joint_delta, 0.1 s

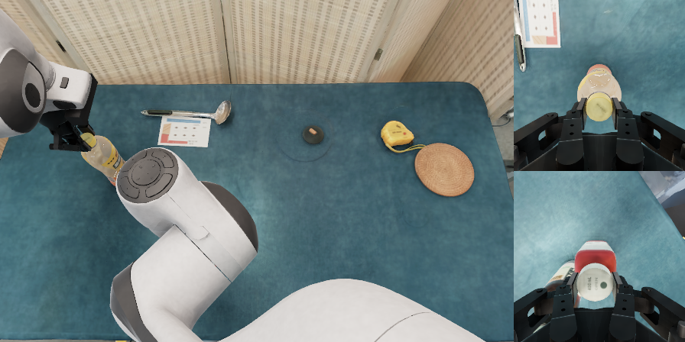R joints 5 4 40 -133 -4 135 132, 360 115 182, -1 0 -100, -78 63 0, 38. L joints 5 9 7 -119 -1 128 58, 559 371 219, 0 0 -100, -100 0 0, 28. Camera 228 -9 839, 39 2 -92, 3 -100 -1

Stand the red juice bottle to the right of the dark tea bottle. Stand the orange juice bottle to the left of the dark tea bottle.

R499496500499504498497463 L500500500500500500500472
